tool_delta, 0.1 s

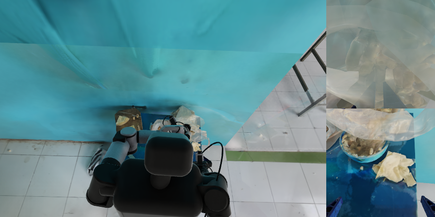R 234 1188 373, -8 56 82, 100 1 9, 103. L 176 1169 559, 23 79 57, 76 -51 40, 12. Camera 1277, 2 85 53, 100 -3 0

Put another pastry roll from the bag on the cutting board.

L501502496500500500498
